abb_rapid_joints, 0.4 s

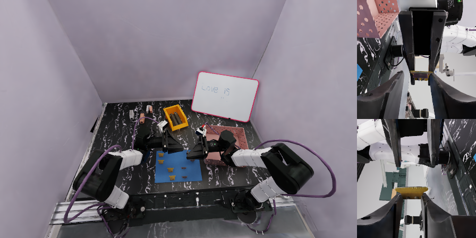R joints 30 89 28 60 -61 82, 188 -6 186, -3 100 -2, 14 -2 -99, 25. L joints -22 89 32 50 64 -75, 233 36 188, 9 -100 -4, -15 -5 99, 35. Camera -124 68 826, 64 -4 -76, -5 -100 1
T_ROB_R: MoveAbsJ [30.3,88.6,27.6,60.0,-61.2,82.0], vmax, fine, tool0;
T_ROB_R: g_MoveTo 25.3;
T_ROB_L: MoveAbsJ [-21.9,88.9,32.2,49.9,63.6,-75.4], vmax, fine, tool0;
T_ROB_L: g_MoveTo 35.0;

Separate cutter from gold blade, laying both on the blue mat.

T_ROB_R: g_MoveTo 0.0;
T_ROB_L: MoveAbsJ [-24.7,92.0,33.1,54.5,66.1,-77.8], vmax, fine, tool0;
T_ROB_L: g_MoveTo 35.5;
